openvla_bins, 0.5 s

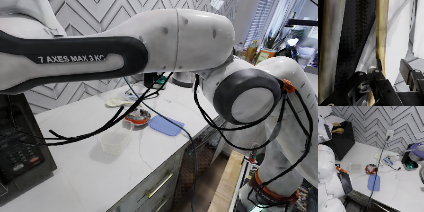R -511 -88 306, -90 36 25, -44 -70 -57, 34. Camera 504, 7 -84 -55

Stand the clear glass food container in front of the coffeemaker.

176 108 117 126 132 126 96
